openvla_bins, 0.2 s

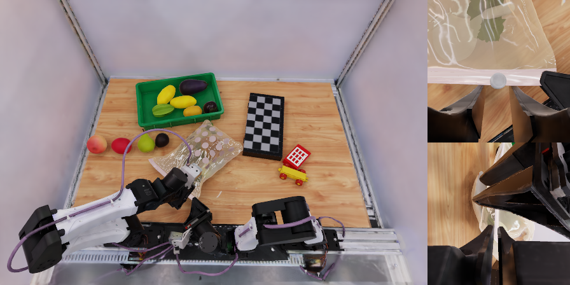R -70 209 908, -64 -55 53, -1 -69 -72, 4. L -113 192 932, 37 5 93, 75 58 -33, 28. Camera 959, 1 -51 -86

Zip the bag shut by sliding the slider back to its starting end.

128 128 128 128 128 128 0 128 128 128 128 128 128 83
